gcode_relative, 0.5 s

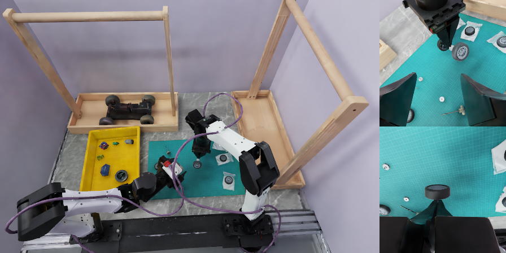R 290 -120 92, 18 3 -98, -23 -97 -7, 1. L 208 -29 159, 68 -72 -17, -73 -64 -22, 65. Camera -156 -49 972, 57 -3 -82, -5 -100 1

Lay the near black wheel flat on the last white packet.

T1 G91 G1 X9.5 Y-0.7 Z0.6 A0.1 B4.7 C-6.6 S0.0
T2 G91 G1 X10.9 Y-26.4 Z-14.9 A-2.0 B-2.5 C-0.5 S66.1
